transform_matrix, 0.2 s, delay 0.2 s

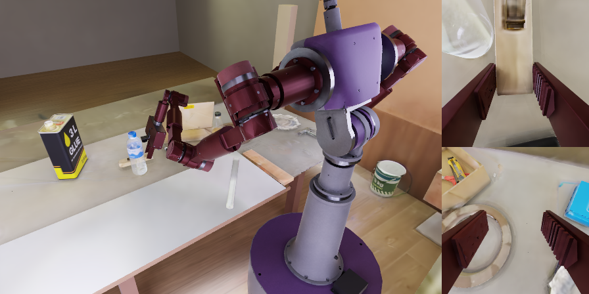R 603 -188 172, 65 16 -74, 24 -97 0, 53. L 624 403 49, 11 37 -92, 97 -25 2, 33. Camera -460 801 804, 67 -51 -55, -61 -79 0
right matrix: 0.722 0.242 0.648 0.603 0.179 -0.970 0.162 -0.188 0.668 -0.001 -0.744 0.172; gripper: 0.053
left matrix: 0.221 0.969 0.108 0.624 0.897 -0.246 0.368 0.403 0.384 0.015 -0.923 0.049; gripper: 0.033

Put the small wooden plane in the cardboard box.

left matrix: 0.399 0.908 0.126 0.667 0.909 -0.409 0.075 0.377 0.120 0.085 -0.989 0.117; gripper: 0.020
